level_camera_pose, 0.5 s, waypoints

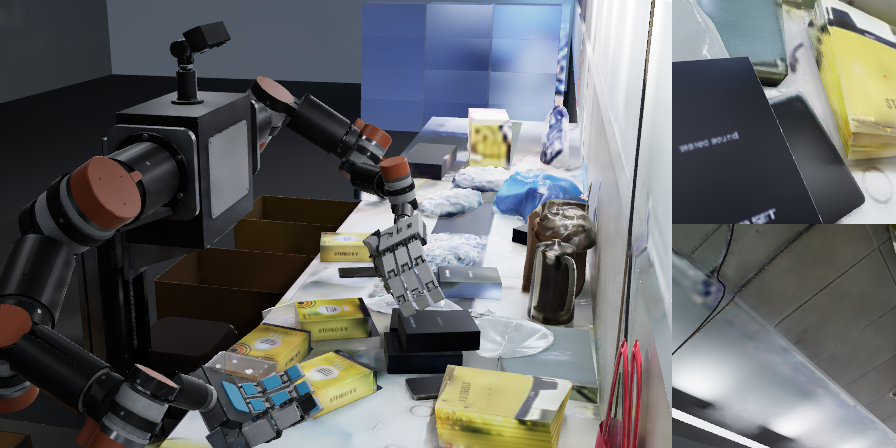R -52 666 1216, 87 -47 12, 3 -19 -98, 140, tips -102 -35 149, -164 -201 127, -133 -216 126, -105 -236 123. L 168 728 1776, 46 88 -8, 33 -26 -91, 141, tips -106 37 147, -156 203 129, -125 218 128, -94 234 127. Camera 908, 0 30 95, 100 0 0
R487666554587453512503481402140t500500500i500500500m500500500r500500500 L542682694546588492533474409141t500500500i500500500m500500500r500500500

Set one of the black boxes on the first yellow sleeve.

R487666554587453512503481402142t501500500 L557693709562579505530482406142t501500500i500499500r500499500
